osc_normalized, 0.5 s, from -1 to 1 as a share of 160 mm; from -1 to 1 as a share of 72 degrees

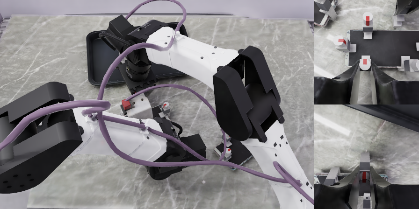R 372 51 48, 28 16 -95, 48 -88 -1, 16. L 243 61 46, 78 41 -47, 46 -89 0, 16. Camera -116 2 711, 57 0 -82, 0 -100 0

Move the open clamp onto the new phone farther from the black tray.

[-0.002, -0.005, 0.002, -0.004, 0.002, -0.001, 1.00, 0.012, 0.003, 0.001, -0.001, 0.000, 0.001, 1.00]
